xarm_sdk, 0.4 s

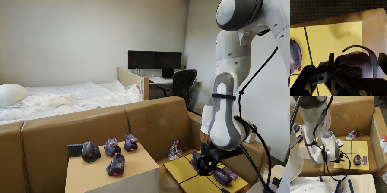R 304 -75 241, -3 1 -100, 23 97 1, 73. Camera 1 467 776, 81 -52 -28, -54 -84 0
arm.set_servo_cartesian([304.5, -75.5, 241.4, 179.7, -1.8, 167.0])
arm.set_gripper_position(724)

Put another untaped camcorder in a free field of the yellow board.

arm.set_servo_cartesian([310.9, -83.4, 169.5, 180.1, -0.2, 166.0])
arm.set_gripper_position(321)
